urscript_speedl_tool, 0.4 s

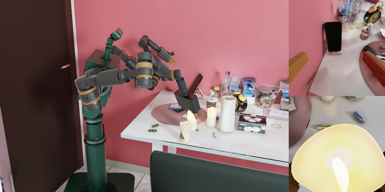R 265 684 1565, 34 91 23, 57 0 -82, 52. L 222 546 2207, 78 62 -2, -4 2 -100, 72. Base. Camera 812, 0 34 94, 100 0 0

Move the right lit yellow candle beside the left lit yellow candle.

speedl(in_tool([0.071, 0.018, 0.043, -0.05, 0.01, 0.01]), a=5) # right
rq_move(214) # right
speedl(in_tool([0.000, 0.000, 0.000, 0.00, 0.00, 0.00]), a=5) # left
rq_move(0) # left
set_base([0.000, 0.000, -0.007])
